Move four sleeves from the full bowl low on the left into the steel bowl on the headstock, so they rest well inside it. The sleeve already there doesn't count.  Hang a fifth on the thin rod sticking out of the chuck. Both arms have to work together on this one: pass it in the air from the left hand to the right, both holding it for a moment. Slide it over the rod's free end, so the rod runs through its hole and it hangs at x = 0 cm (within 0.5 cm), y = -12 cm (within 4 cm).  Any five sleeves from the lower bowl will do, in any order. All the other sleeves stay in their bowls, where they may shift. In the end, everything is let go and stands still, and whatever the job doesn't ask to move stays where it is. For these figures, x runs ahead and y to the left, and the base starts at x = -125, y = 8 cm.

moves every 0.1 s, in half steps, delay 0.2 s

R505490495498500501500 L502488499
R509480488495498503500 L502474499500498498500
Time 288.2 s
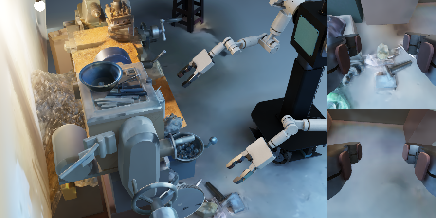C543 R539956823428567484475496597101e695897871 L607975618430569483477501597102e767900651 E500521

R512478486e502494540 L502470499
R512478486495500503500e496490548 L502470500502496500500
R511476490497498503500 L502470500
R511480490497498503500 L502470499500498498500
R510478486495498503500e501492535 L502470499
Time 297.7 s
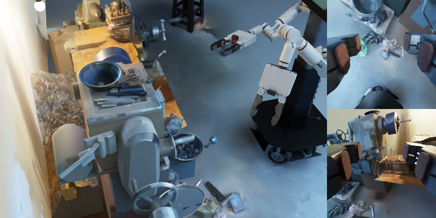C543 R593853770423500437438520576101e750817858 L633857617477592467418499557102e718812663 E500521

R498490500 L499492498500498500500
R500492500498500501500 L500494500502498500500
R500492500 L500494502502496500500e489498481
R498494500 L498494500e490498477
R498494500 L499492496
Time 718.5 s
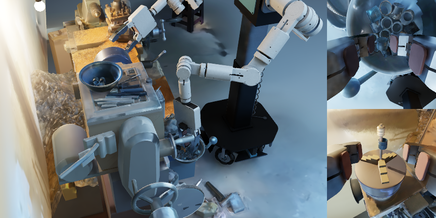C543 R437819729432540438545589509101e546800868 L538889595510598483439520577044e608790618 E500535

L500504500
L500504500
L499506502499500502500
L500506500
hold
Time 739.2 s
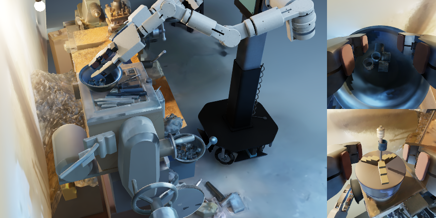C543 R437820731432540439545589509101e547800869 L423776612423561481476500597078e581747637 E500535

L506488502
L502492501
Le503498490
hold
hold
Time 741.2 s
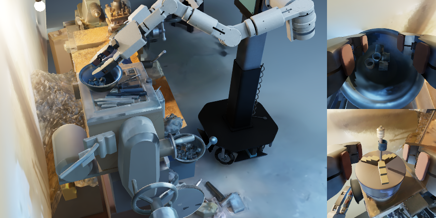C543 R437820731432540439545589509101e547800869 L424773612423561481476500597076e581746636 E500535

hold
hold
hold
hold
hold
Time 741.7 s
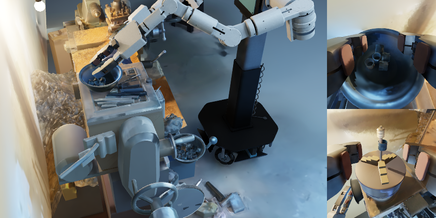C543 R437820731432540439545589509101e547800869 L424773612423561481476500597078e581746636 E500535

hold
hold
hold
hold
hold
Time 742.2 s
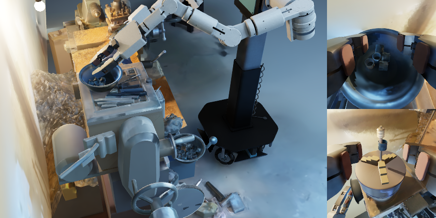C543 R437820731432540439545589509101e547800869 L424773612423561481476500597077e581746636 E500535

hold
hold
hold
hold
hold
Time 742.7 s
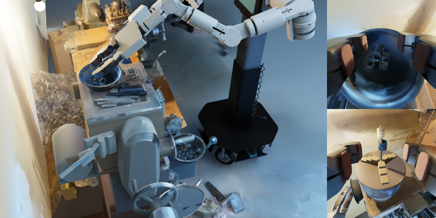C543 R437820731432540439545589509101e547800869 L424773612423561481476500597076e581746636 E500535

hold
hold
hold
hold
hold
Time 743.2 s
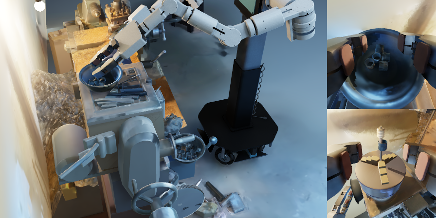C543 R437820731432540439545589509101e547800869 L424773612423561481476500597078e581746636 E500535

hold
hold
hold
hold
hold
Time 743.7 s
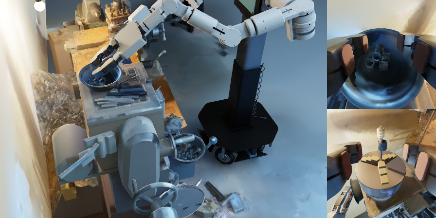C543 R437820731432540439545589509101e547800869 L424773612423561481476500597077e581746636 E500535

hold
hold
hold
hold
hold
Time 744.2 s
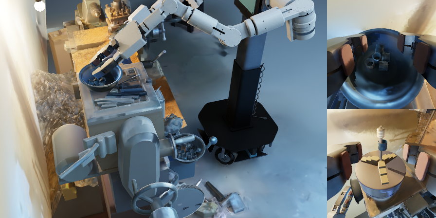C543 R437820731432540439545589509101e547800869 L424773612423561481476500597076e581746636 E500535

hold
hold
hold
hold
hold
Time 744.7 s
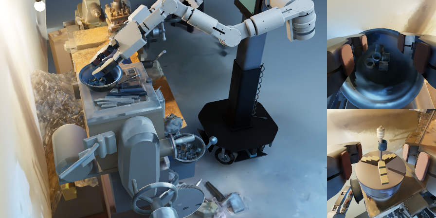C543 R437820731432540439545589509101e547800869 L424773612423561481476500597078e581746636 E500535

hold
hold
hold
hold
hold
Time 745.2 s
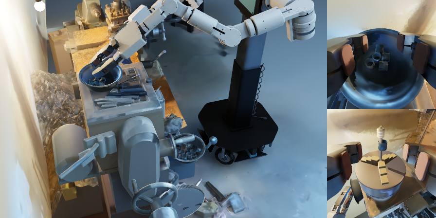C543 R437820731432540439545589509101e547800869 L424773612423561481476500597078e581746636 E500535

hold
hold
hold
hold
hold
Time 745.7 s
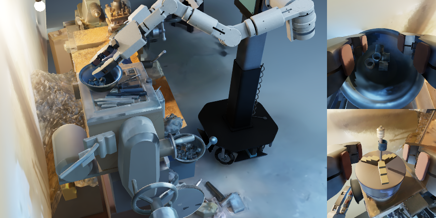C543 R437820731432540439545589509101e547800869 L424773612423561481476500597076e581746636 E500535

hold
hold
L512496501500500500527
L522492504500500500525
L521488508500500500508
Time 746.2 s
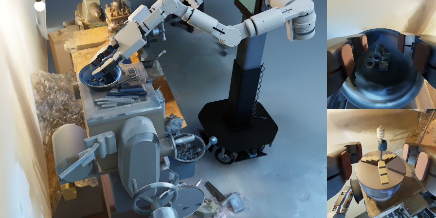C543 R437820731432540439545589509101e547800869 L424772613423561481477500597085e581746636 E500535

L521494506
L519492506
L517496505
L515496505
L514496502
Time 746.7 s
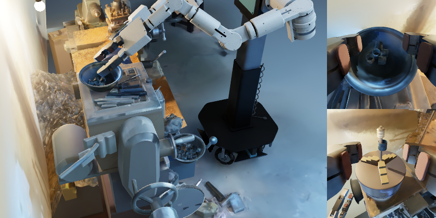C543 R437820731432540439545589509101e547800869 L430769614423561481477500597102e582750634 E500535

L512496501
L512496503
L510496503
L508496502
L508498502
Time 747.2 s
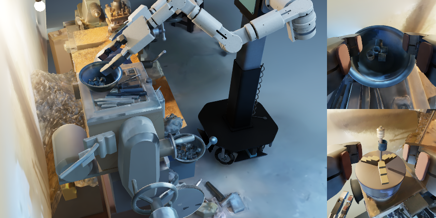C543 R437820731432540439545589509101e547800869 L433768615423561481477500597102e583753634 E500535

L508498502e500512508
L508498502e500512508
L506500500
L505498504
L506498502
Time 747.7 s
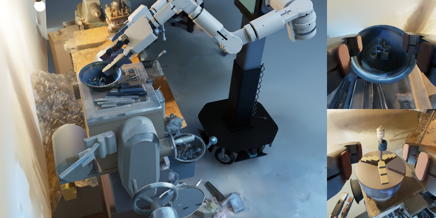C543 R437820731432540439545589509101e547800869 L436767614423560480476500597102e583754634 E500535

L504498501
L504500501
L504500501
L504498501
L504498501
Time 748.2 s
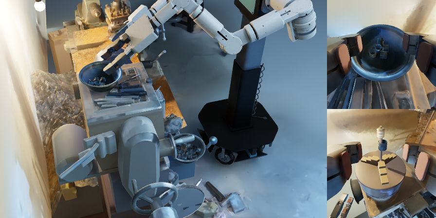C543 R437820731432540439545589509101e547800869 L437767615423561481476500597102e583755634 E500535

L506500502
L506500502
L504498501
L504500501
L504498501
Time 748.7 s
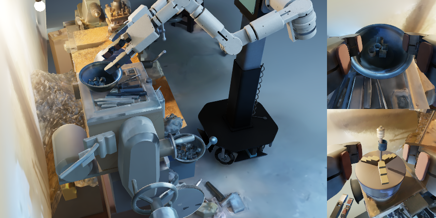C543 R437820731432540439545589509101e547800869 L438766616423561481476500597102e583756634 E500535

hold
hold
hold
hold
hold
